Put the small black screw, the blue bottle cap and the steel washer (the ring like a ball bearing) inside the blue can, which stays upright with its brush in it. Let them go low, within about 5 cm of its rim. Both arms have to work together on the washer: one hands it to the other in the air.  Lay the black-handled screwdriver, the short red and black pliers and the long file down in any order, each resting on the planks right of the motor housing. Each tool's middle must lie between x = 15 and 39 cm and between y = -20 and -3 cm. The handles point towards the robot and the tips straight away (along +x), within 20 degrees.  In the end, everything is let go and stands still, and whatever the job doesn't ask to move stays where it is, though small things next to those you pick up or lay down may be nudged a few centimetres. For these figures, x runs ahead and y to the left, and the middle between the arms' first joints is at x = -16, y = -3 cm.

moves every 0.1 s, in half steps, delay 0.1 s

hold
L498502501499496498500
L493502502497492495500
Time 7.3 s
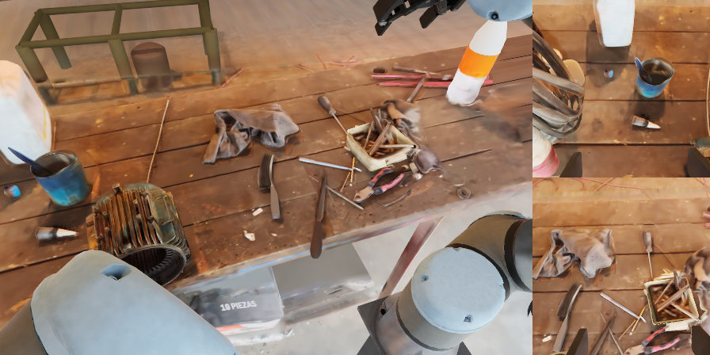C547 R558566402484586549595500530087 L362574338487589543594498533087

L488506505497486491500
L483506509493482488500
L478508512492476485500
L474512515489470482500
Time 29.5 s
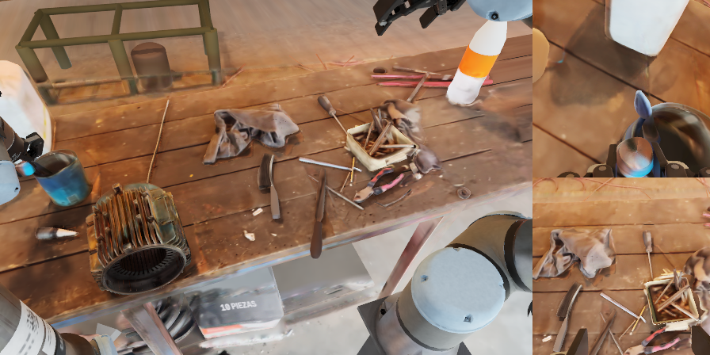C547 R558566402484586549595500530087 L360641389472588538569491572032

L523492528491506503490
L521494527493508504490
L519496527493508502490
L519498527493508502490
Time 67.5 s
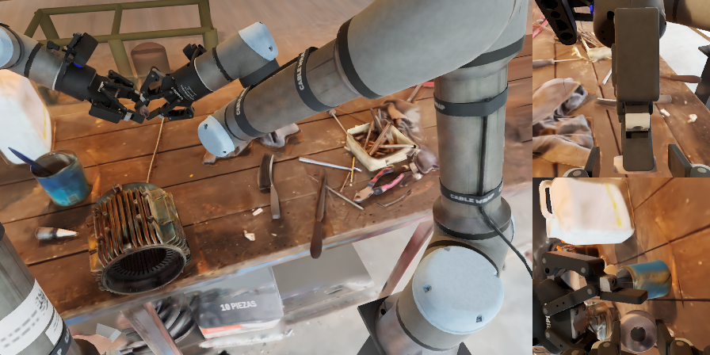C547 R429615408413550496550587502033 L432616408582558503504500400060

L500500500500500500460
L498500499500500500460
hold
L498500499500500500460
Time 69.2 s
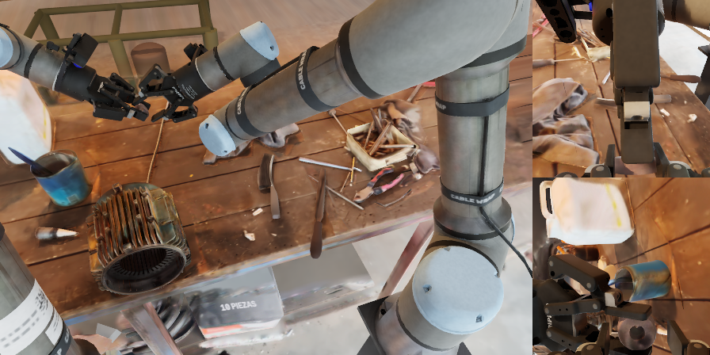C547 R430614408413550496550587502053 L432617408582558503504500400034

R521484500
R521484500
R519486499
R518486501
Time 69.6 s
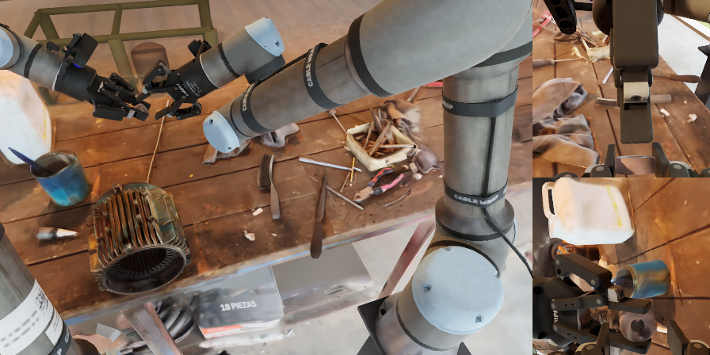C547 R432613408413550496550587502053 L432617408582558503504500400034

R516488501
R515488500
R515490500
R513490500
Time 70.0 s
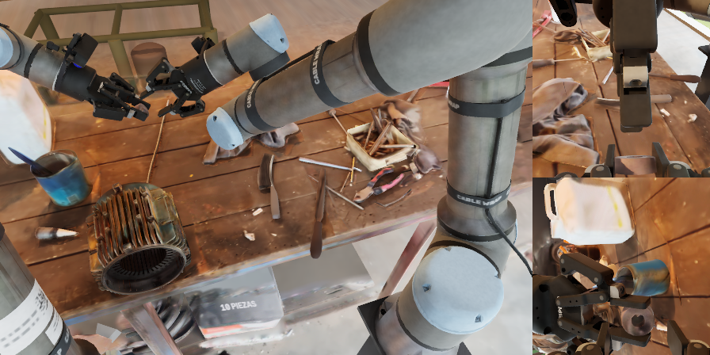C547 R434611408413550496550587502053 L432617408582558503504500400034

R513492500
R510492501
R508494500
R508494500
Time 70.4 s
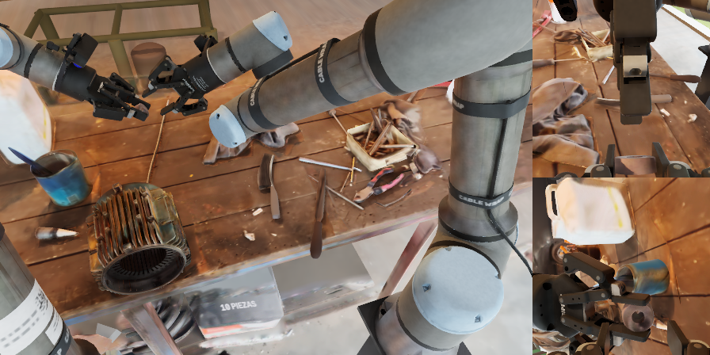C547 R436610408413550496550587502053 L432617408582558503504500400034

R506494500500500500485
R506494500500500500485
R506496500500500500485
R506496500
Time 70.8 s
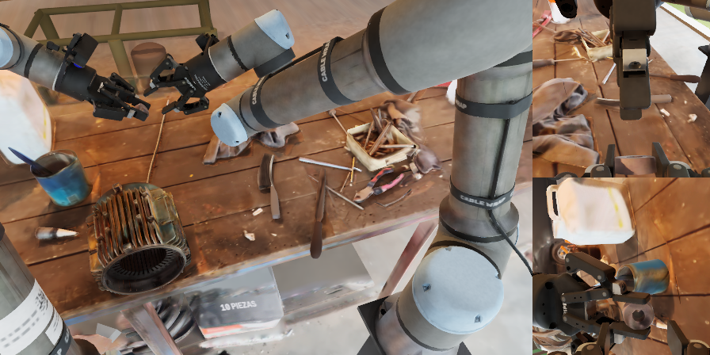C547 R436610408413550496550587502040 L432617408582558503504500400034

R506496500
R506496500
R506494500
R506494500
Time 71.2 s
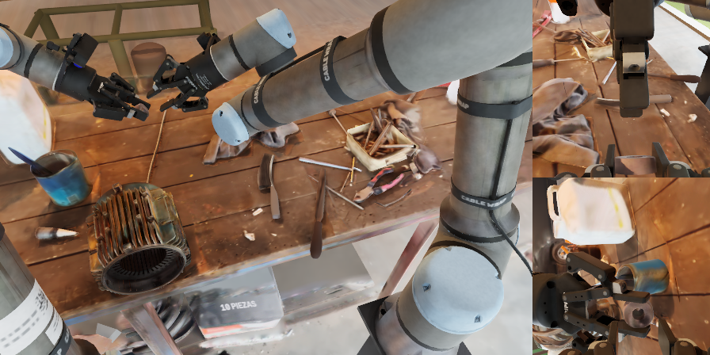C547 R437609408413550496550587502038 L432617408582558503504500400034

R506494500
R506496500
R504496499
hold
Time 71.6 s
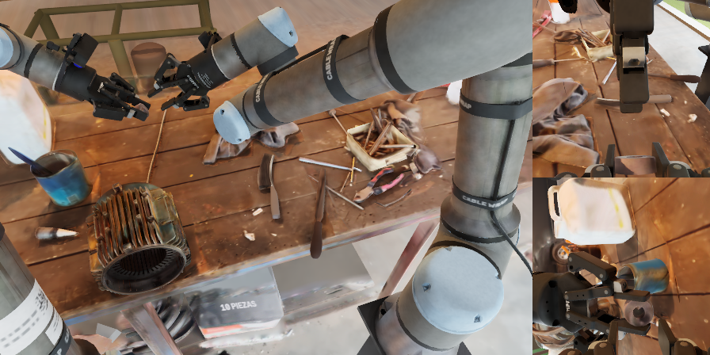C547 R438608408413550496550587502038 L432617408582558503504500400034

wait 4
L490508497501500504490
L459528492501502517490
L411556483502504536490
L353586476502506557490
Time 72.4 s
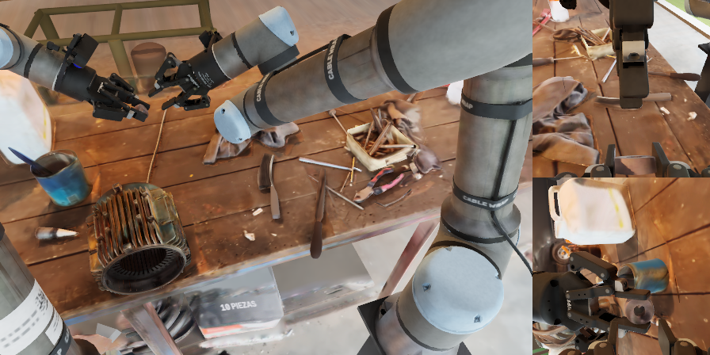C547 R438608408413550496550587502038 L430618408580561503503500400034

L294604471500506575490
L246610469498502589490
L290584474499500573490
L274574473498498575490
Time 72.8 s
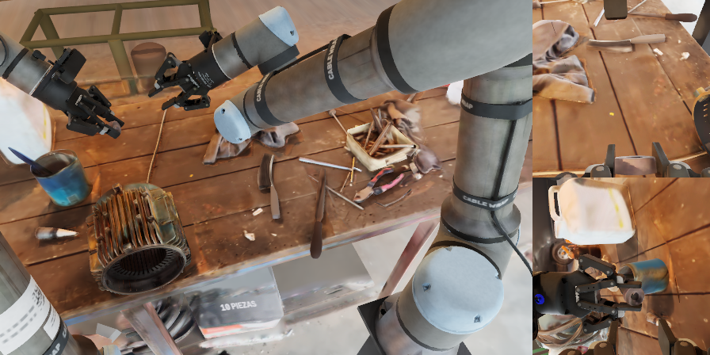C547 R438608408413550496550587502038 L406631404557582501501501400034

L272556473496494574490
L278544473496492570490
L313530477497492560490
L367518483498494541490
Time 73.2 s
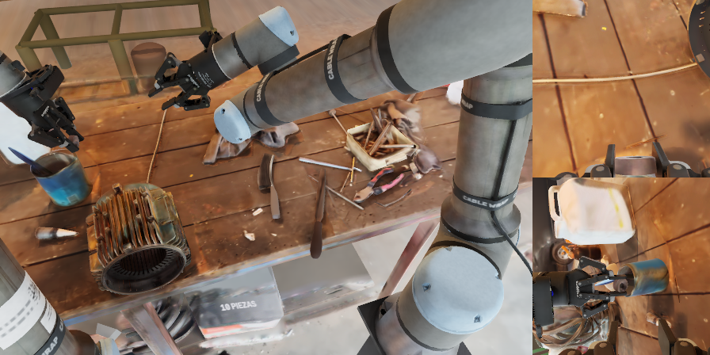C547 R438608408413550496550587502038 L380637402531595501502500400034

L418508488499496525490
L456504493500498515490
L476502495500498506490
L489502497
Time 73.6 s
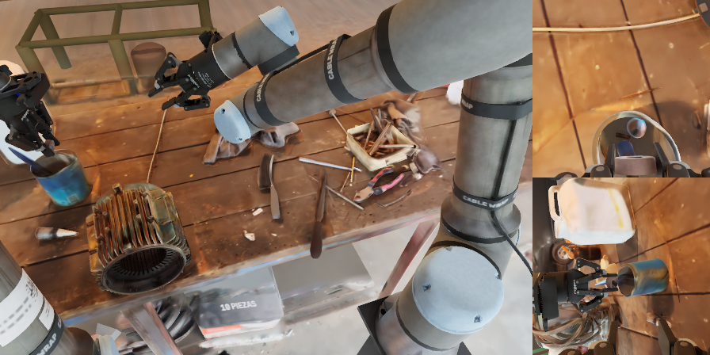C547 R438608408413550496550587502038 L371638400521598501504500400034

L492500498
L496500499
hold
hold
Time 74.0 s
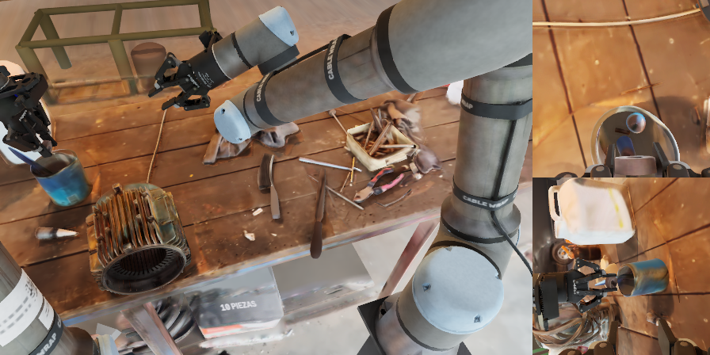C547 R438608408413550496550587502038 L370638400521598501505500400034

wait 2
L502510501
L502518501
L502526501
L502534501
L502536501
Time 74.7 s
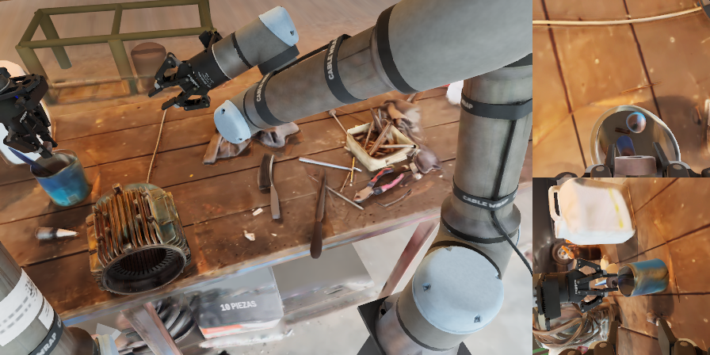C547 R438608408413550496550587502038 L370641400521598501505500400034

L502536501
L502528501498500499518
L502520501498500499518
L502512501498500499518
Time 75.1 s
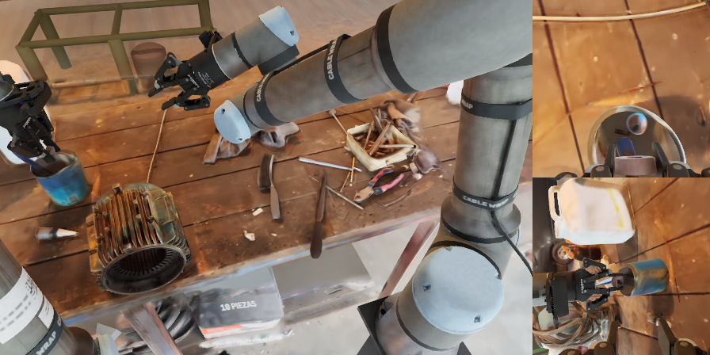C547 R438608408413550496550587502038 L370644400521598501505500400034

L500508500500500500518
L502506501500500500514
L502504501
L502494499
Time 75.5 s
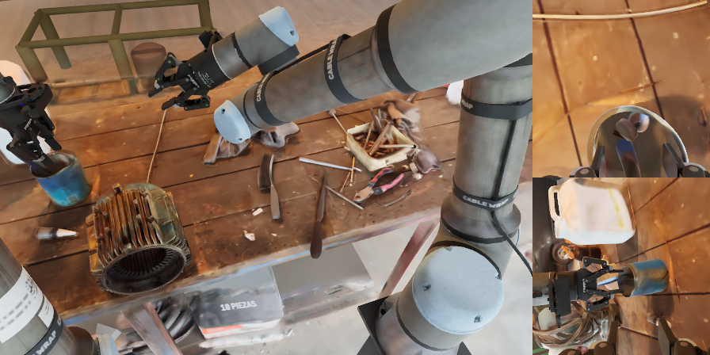C547 R438608408413550496550587502038 L370645400521598501505500400052

L502486499
L500474500
L500464500
L499456502
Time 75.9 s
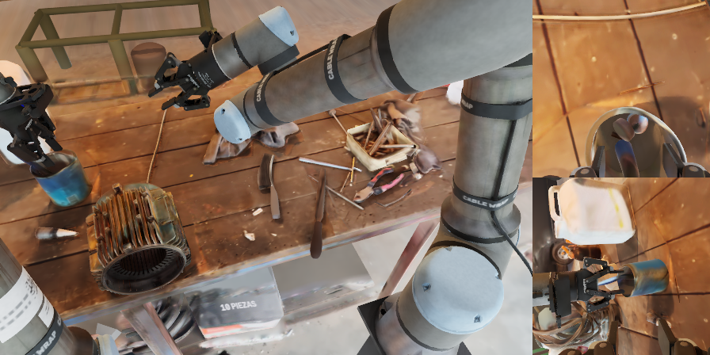C547 R438608408413550496550587502038 L370644400521598501505500400052

L499452502
L499450502
L498450501
L498450501
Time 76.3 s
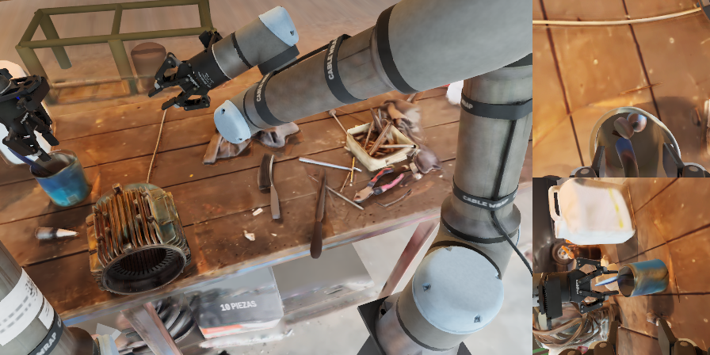C547 R438608408413550496550587502038 L370639400521598501505500400052

L498450501
L498450499
L498450499
L498448499
